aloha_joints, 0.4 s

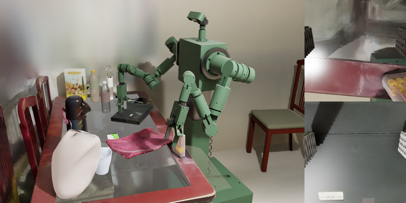R joints 138 -82 53 81 35 -116 -104, 439 -361 37, -1 -2 -100, -61 -79 2, 85. L joints -109 -87 110 -138 -6 140 -24, 392 425 153, 27 -1 -96, -2 -100 0, 85. Camera 943 1678 878, -32 -88 -34, -94 34 0
[-1.911, -1.525, 1.916, -2.407, -0.113, 2.443, -0.411, 0.99, 2.405, -1.431, 0.925, 1.409, 0.603, -2.025, -1.809, 1.00]

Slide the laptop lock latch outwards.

[-1.911, -1.525, 1.916, -2.407, -0.113, 2.443, -0.411, 0.99, 2.400, -1.436, 0.918, 1.396, 0.598, -2.010, -1.811, 1.00]
